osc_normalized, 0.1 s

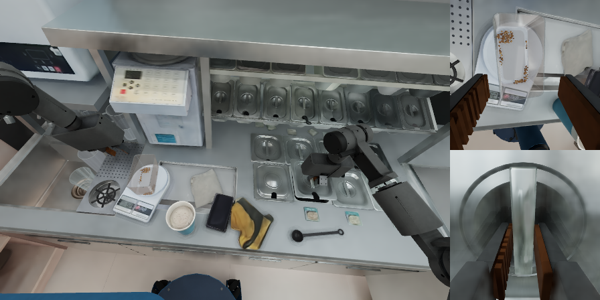R 576 -490 261, 8 -1 -100, 8 100 0, 13. L 576 195 427, 15 -25 -96, 1 -97 26, 44. Base. Camera 236 -118 908, 59 -3 -81, -1 -100 3

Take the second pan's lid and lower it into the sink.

[-0.027, 0.051, 0.019, 0.010, 0.007, -0.014, 1.00, 0.000, 0.000, 0.000, 0.000, 0.000, 0.000, -0.30, 0.000, 0.000, 0.000]
